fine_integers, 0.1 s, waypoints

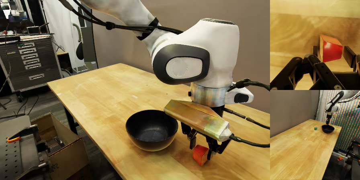R 612 -306 33, 0 0 -100, -14 99 0, 47. Camera 275 -526 409, 46 78 -43, 84 -54 -6
61218,-30588,3298,2201,-31326,-26,4653

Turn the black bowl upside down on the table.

61120,-30590,5524,2284,-31344,-17,5456
